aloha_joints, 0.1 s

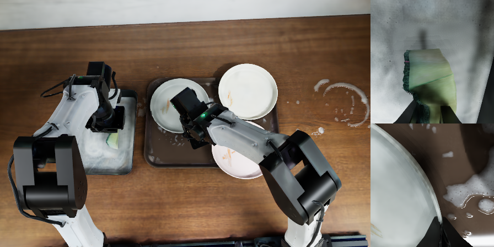R joints 37 112 71 -30 5 106, 345 -2 26, 30 13 -95, -88 -35 -33, 3. L joints -3 112 78 -58 0 1, 350 232 47, -3 0 -100, -4 -100 0, 17. Camera 31 25 892, 36 -1 -93, -4 -100 -1
[-0.048, 1.952, 1.368, -1.005, 0.001, 0.017, 0.18, 0.645, 1.961, 1.241, -0.529, 0.084, 1.856, 0.03]

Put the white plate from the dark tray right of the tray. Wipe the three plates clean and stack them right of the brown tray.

[-0.049, 1.912, 1.491, -1.164, 0.002, 0.011, 0.00, 0.646, 1.920, 1.285, -0.612, 0.085, 1.857, 0.00]
